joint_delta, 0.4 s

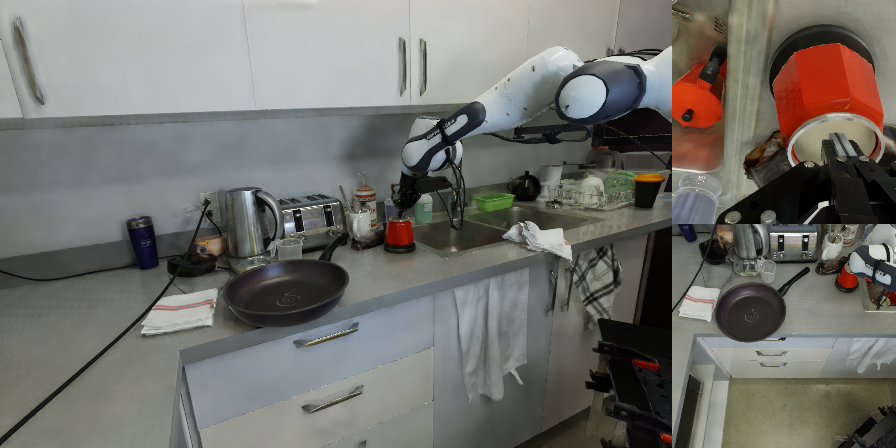R joints -17 42 -12 -77 11 140 -5, 749 -351 305, 33 -16 -93, 43 90 -1, 0. Camera 355 708 573, 52 -82 -25, -85 -52 -7

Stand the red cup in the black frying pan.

R493531507513509530494518
